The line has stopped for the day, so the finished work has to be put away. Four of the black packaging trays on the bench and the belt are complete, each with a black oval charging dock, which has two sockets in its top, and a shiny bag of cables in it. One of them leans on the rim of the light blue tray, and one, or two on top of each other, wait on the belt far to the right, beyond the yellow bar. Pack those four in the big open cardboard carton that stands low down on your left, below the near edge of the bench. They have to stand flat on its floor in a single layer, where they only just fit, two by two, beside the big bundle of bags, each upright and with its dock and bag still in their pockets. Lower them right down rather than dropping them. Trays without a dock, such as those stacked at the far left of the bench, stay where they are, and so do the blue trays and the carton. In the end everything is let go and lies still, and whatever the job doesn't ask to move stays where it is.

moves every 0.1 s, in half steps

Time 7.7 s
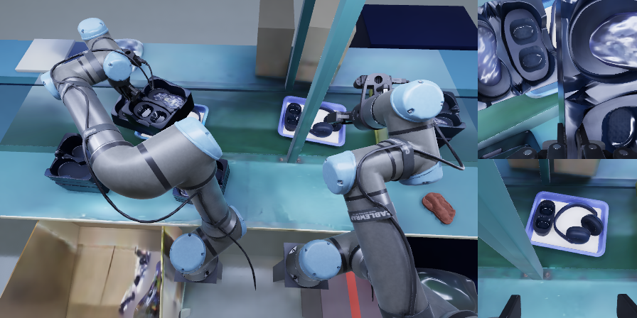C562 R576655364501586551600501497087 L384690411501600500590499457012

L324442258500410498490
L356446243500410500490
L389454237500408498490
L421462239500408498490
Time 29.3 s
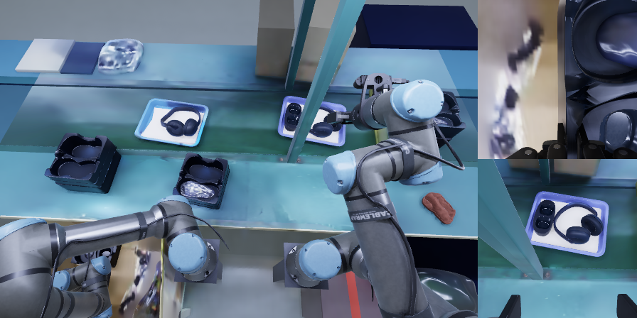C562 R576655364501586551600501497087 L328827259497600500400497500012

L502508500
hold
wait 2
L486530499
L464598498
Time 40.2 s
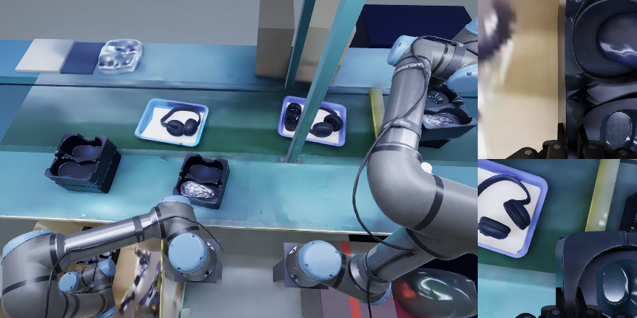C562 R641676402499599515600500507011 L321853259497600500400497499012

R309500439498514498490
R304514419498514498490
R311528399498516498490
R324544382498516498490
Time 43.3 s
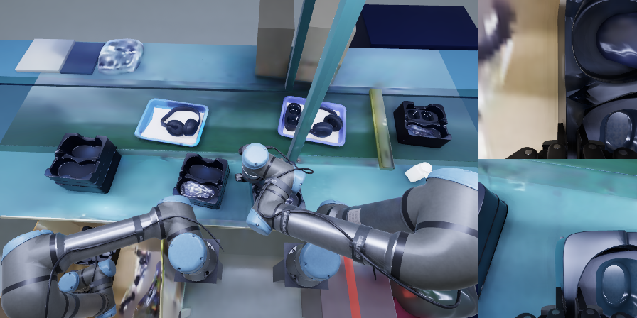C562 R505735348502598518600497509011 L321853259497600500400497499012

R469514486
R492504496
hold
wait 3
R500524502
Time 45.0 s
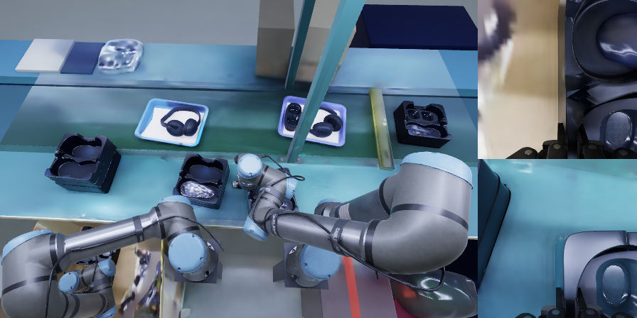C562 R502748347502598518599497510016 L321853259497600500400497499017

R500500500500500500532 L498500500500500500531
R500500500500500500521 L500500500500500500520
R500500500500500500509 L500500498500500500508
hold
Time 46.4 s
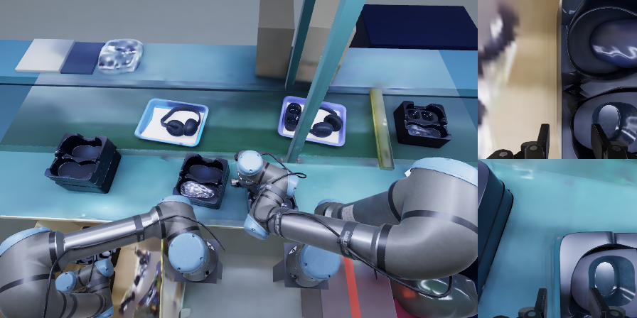C562 R503740347502598517599496510042 L320846259497600500400497499043

R534416508 L506412508
R556420509 L509402513500504500500
R581424515 L519394521500512500500
R589428515500502502500 L523394525500518500500
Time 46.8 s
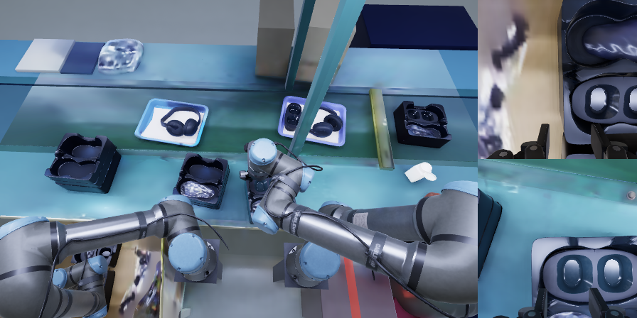C562 R514726348502598518599497510042 L322828261496600500400497503043

R599430516500504502500 L532396536500526498500
R599432514500506502500 L536400542500530498500
R602434510500508500500 L543406551500534498500
R602434508500508500500 L547410555500532500500
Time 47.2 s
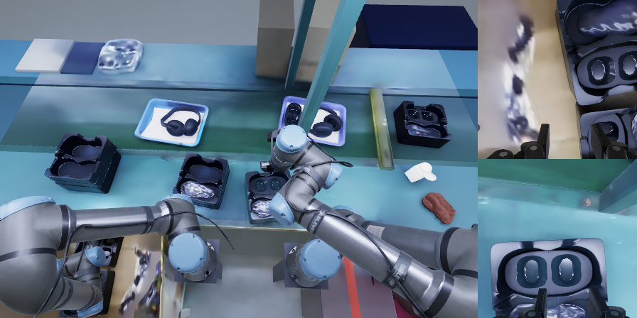C562 R532714351502598517600497506042 L329810269497600500402497522043

R602432504500508502500 L553414559500532500500
R602432502500508502500 L555416561500534498500
R602434500500508502500 L555418561500534498500
R602434498502508500500 L555418561500534498500
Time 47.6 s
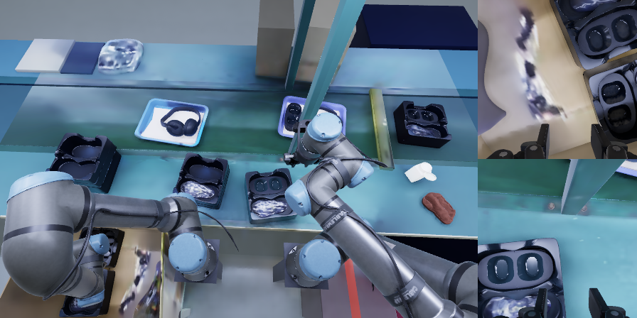C562 R551702351502598517600498500042 L339794280498600501409498541043

R602434496502508502500 L555418561500534500500
R603432494500508502500 L555418561500534500500
R603434492500508502500 L555418561500534500500
R603434492500508500500 L555418561498532498500
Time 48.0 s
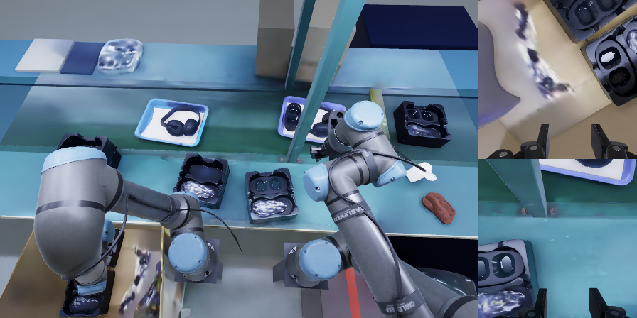C562 R569690350502598518600499495042 L348779291499600501420498560043

R603436492500508500500 L554418563498534498500
R602434496500508502500 L555420561498534498500
R602434502500508502500 L555420561500534500500
R602434508500508502500 L555420559500532500500
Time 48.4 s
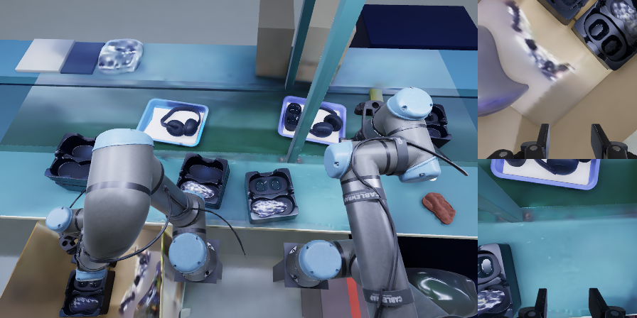C562 R588678349502598518600500490042 L358764302499600501434499575043

R599438512500508500500 L553424557500532500500
R595440513500506500500 L551428555500530498500
R585446515500506500500 L545436549498528498500
R577450514500506502500 L538438544498524500500
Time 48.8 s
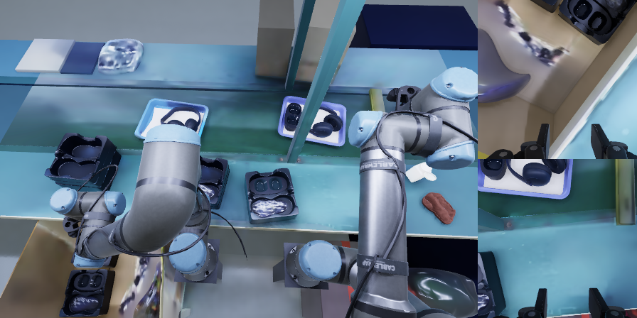C562 R605667352503598518599500486042 L367752311500600500449500586043

R565458514 L532448538500520500500
R557464511500504502500 L528454534500518500500
R532480508 L515474521500512500500
R514492503 L506490508
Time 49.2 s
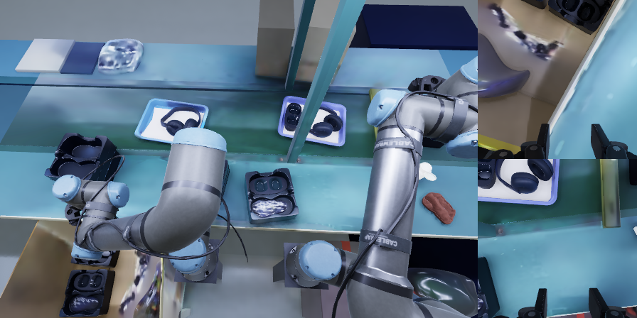C562 R614662353502598518599501484042 L371744316500600500458500591043

hold
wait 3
L504500506
L511498519500506500500
L522496537500514500500
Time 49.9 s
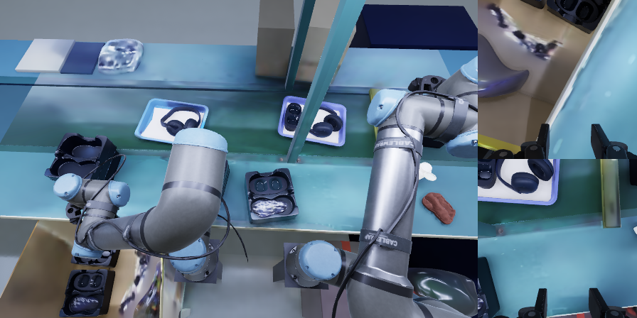C562 R614662353502598518599501484042 L372744318500600500460500592043

L535492558500524500500
L550490575500530500500
L565486590500538500500
L581484597500544500500
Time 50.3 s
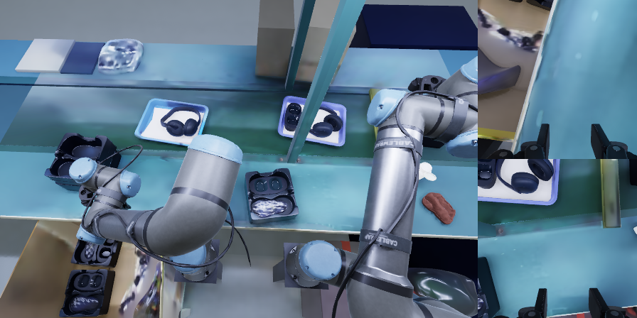C562 R614662353502598517599501484042 L382743332500600500479500598043

L598480604500550500500
L616478605500552500500
L632478602500556500500
L649478593500560500500
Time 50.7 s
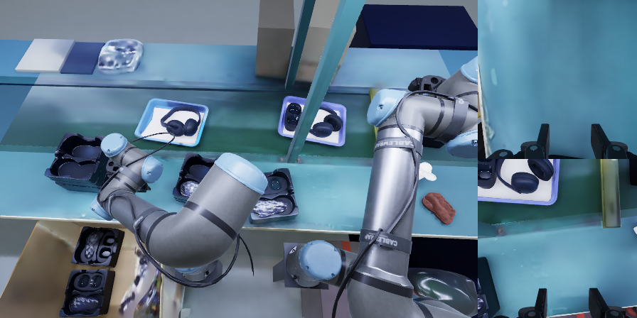C562 R614662353502598518599501484042 L403739350501600500512500599043

L664476581500564502500
L674476568500566502500
L683476551502566500500
L687476531500566500500
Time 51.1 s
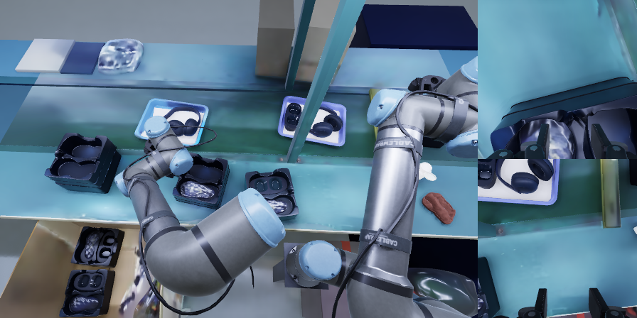C562 R614662353502598517599501484042 L435736362500600500551500586043

L688474513500564500500
L685476494500564500500
L678476478502562500500
L666478463502560500500
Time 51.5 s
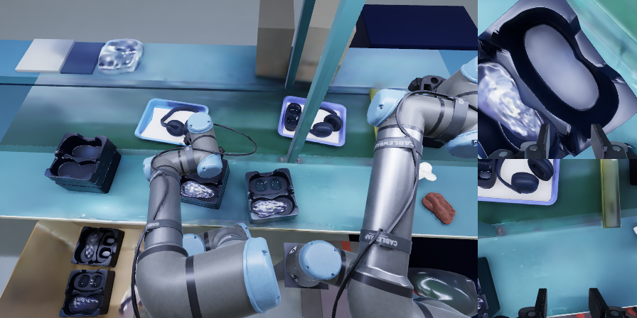C562 R614662353502598517599501484042 L468732360500600500581500559043

L653478451500556500500
L636480442500552500500
L620482439500548500500
L602484440500544500500
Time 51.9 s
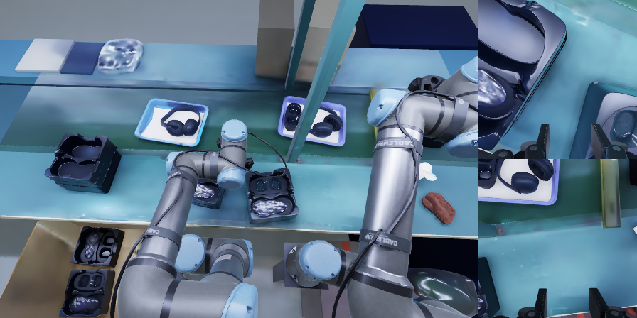C562 R614662353502598517599501484042 L492729350500600500595500530043

L583486445500536500500
L565488452500530500500
L546490463500520500500
L527494478500514500500
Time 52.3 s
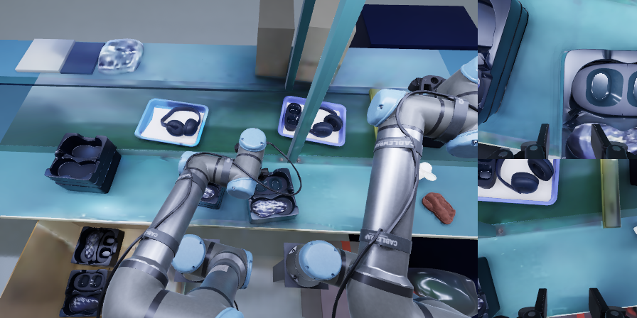C562 R614662353502598518599501484042 L504727342500600499599500513043

L513496491
L504498498
hold
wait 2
L500512506
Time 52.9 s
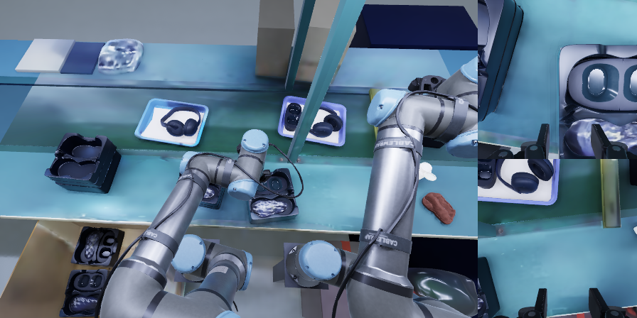C562 R614662353502598518599501484042 L505727341500600500599500511043

L497546518
L494590530
L490616529
L489612521
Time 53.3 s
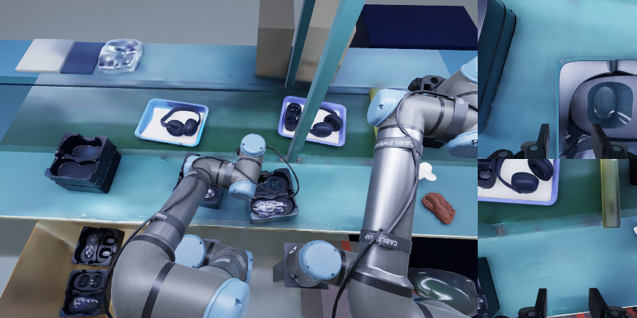C562 R614662353502598518599501484042 L504741346500600500599500511043

L490580507
L494540502
L496512498
hold
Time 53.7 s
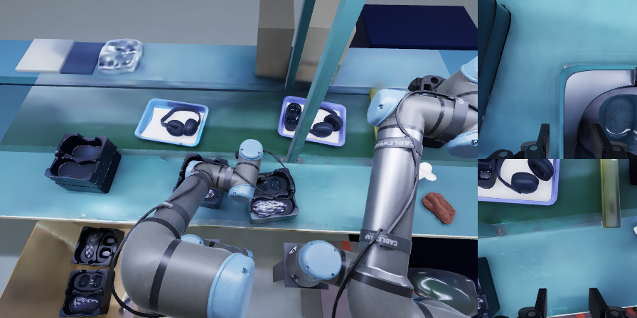C562 R614662353502598518599501484042 L503749347500600500599500511043

hold
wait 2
L500500498500500500460
L500500500500500500460
L500500500500500500460
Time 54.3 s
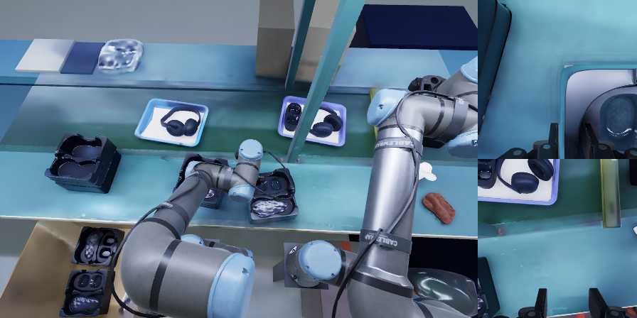C562 R614662353502598518599501484042 L503749347500600500599500511018

L500500500500500500475
L500500500500500500489
L500500500500500500489
L500500500500500500489
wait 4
L500482500
L500462500
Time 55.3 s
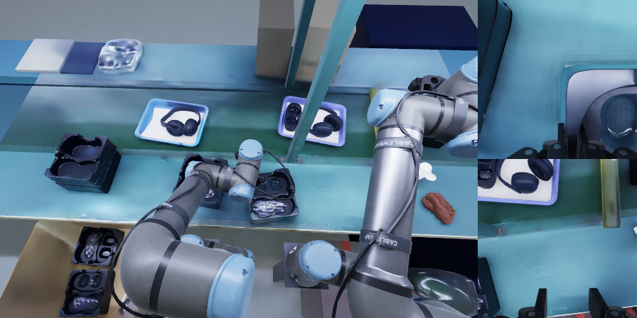C562 R614662353502598518599501484042 L502748346500600500599500511011

L498430504
L496414506
L473402518502492500490
L450400527502486500490
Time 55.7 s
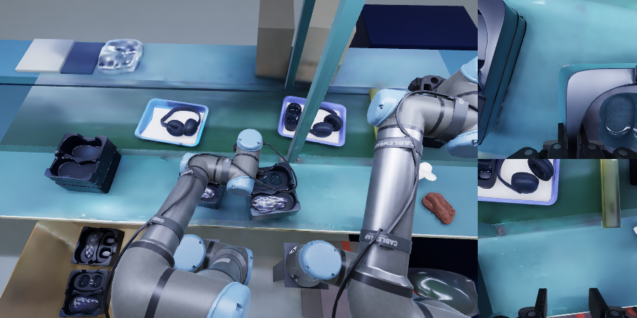C562 R614662353502598518599501484042 L500733348500600500599500514011

L424410542502480500490
L413420547500480498490
L403428549500478500490
L401426544500476500490
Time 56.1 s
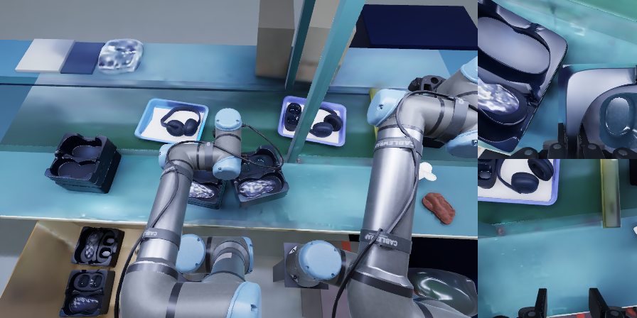C562 R614662353502598518599501484042 L484719356500600499596500527011

L400428536502476500490
L398430532502476500490
L396430524502478500490
L395428518500478500490
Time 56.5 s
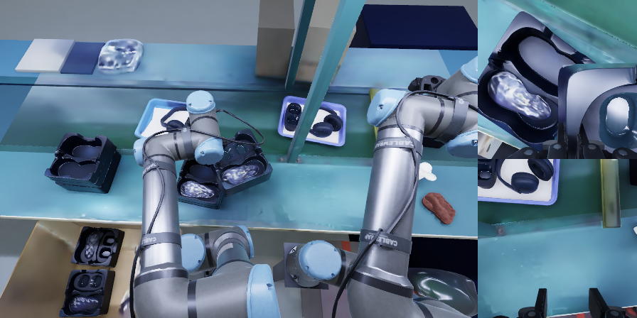C562 R614662353502598518599501484042 L465706361500600500591500541011

L393428510500478500490
L391428506500476500490
L392428498502476500490
L392428492502476500490
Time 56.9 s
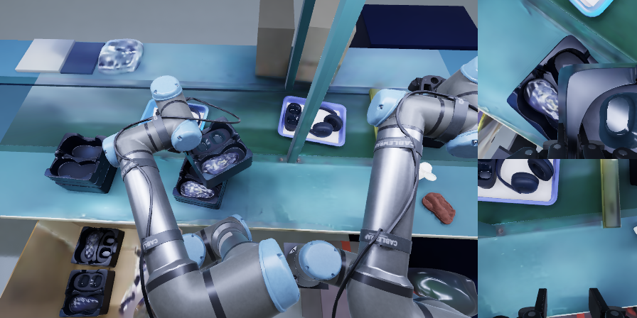C562 R614662353502598518599501484042 L446694361500600500584500554011

L395428486502478500490
L395428482500478500490
L395428474500478500490
L398430468500476500490
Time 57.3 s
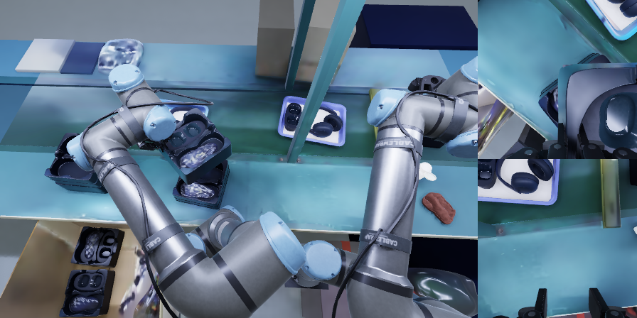C562 R614662353502598518599501484042 L427681357500600500576500565011

L400430462500476500490
L402430458500476500490
L407432453500478500490
L411434449500478500490
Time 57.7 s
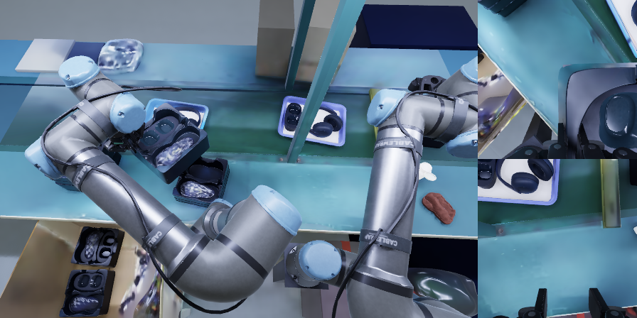C562 R614662353502598518599501484042 L409669350501600500565500576011

L423440450500482500490
L433444452500482500490
L446454459500486502490
L452458463500486502490
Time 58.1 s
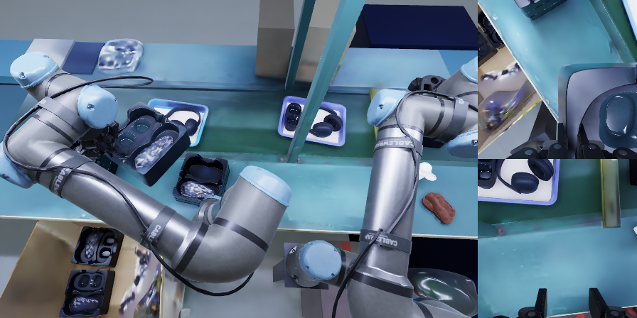C562 R614662353502598518599501484042 L397660341500600500557500582011

L473476478500494500490
L486488491
hold
hold
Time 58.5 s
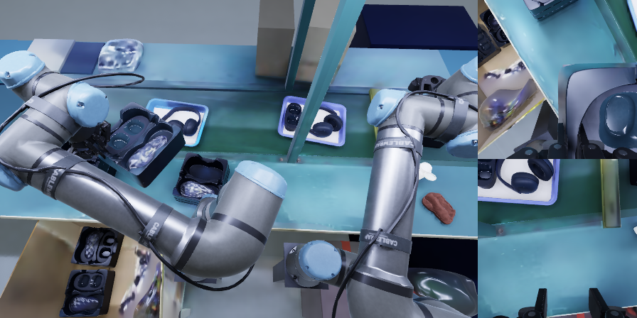C562 R614662353502598518599501484042 L395658339501600500555500583011

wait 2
L488506495500498500490
L455524483500492500490
L410554463502484500490
L370582432502476500490
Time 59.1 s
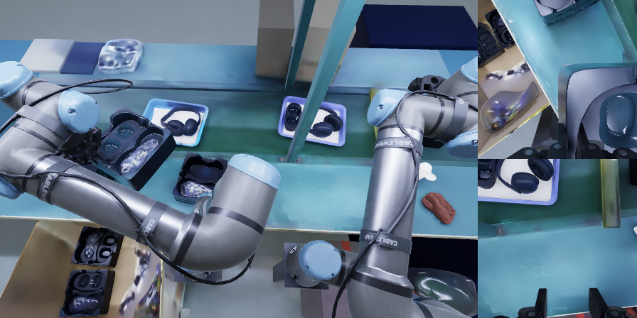C562 R614662353502598518599501484042 L385663335500600500550500587011

L345606399502470498490
L337624365502466498490
L347636333502464498490
L373640310502462498490
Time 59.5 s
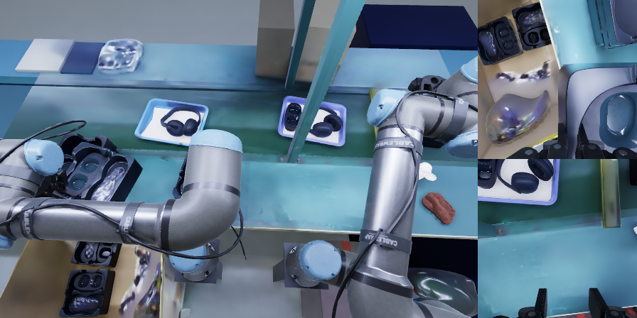C562 R614662353502598518599501484042 L356685310501600502530498595011

L403636300502464498490
L435626308502466498490
L462608330502472500490
L484584367502478500490
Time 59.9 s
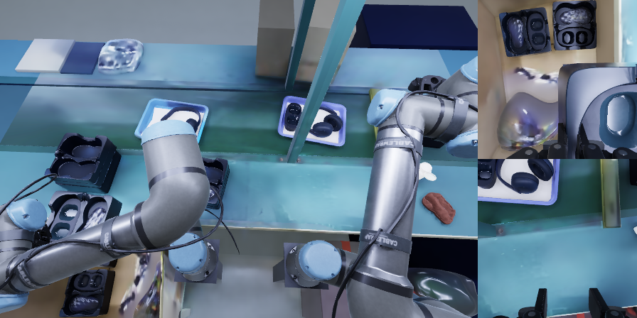C562 R614662353502598518599501484042 L345707277501600503510497599011

L495554416502486500490
L500526464500494498490
L500508492
hold
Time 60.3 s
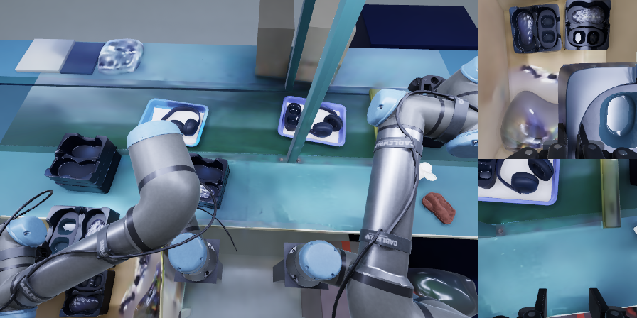C562 R614662353502598518599501484042 L344712269501600503506496600011

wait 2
L496506500
L486522495
L469548490
L455578485
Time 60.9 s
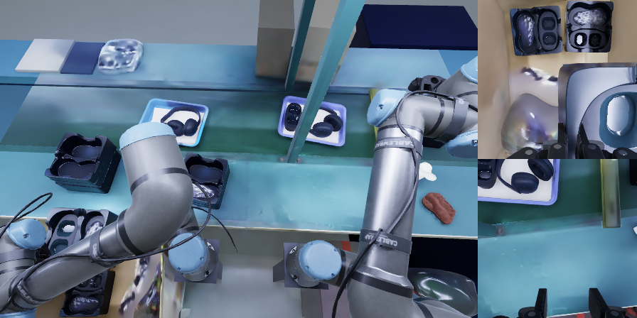C562 R614662353502598518599501484042 L341717268501600503506497600011

L445604483
L441628483
L441650485
L447670489
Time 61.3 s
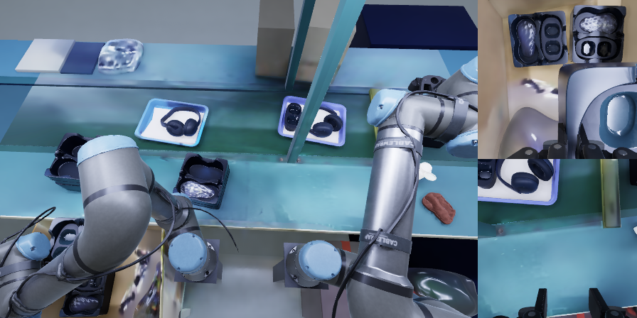C562 R614662353502598518599501484042 L330740265501600503506497600011

L456684494
L468694498
L484700505
L501702512
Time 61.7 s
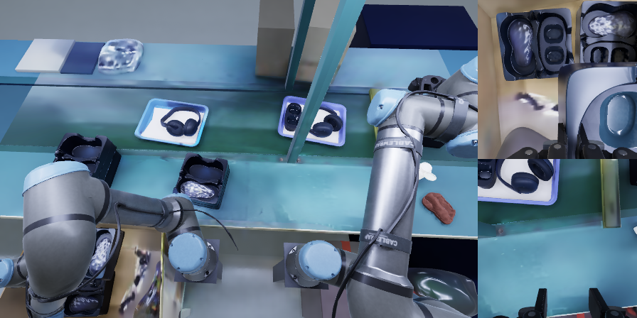C562 R614662353502598518599501484042 L324775264501600503506497600011

L519700519
L535690524
L546678529
L556660531
